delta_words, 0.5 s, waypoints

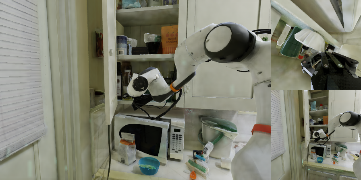R -31 141 1007, -16 25 95, -85 45 -26, 2. Camera 551, 0 12 99, 100 -1 0

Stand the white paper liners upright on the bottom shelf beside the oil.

R left 6 down 5 near 1 tipaway 0 close 2
